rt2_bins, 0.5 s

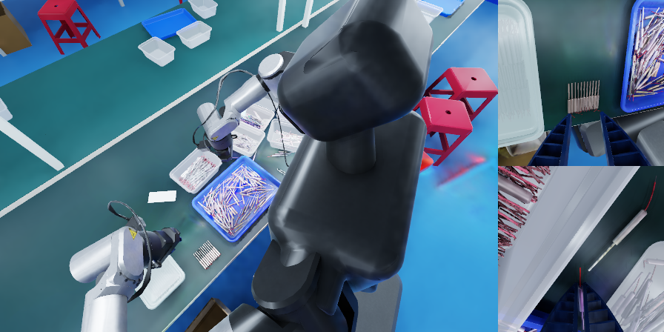R 387 -219 16, -4 -19 -98, 40 -90 15, 5. L 335 213 151, -6 -32 -94, -20 -92 33, 29. Camera 62 257 917, 22 -45 -86, -90 -44 0

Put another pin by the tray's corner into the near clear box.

0 155 126 145 128 128 89 255 128 128 128 128 128 128 180
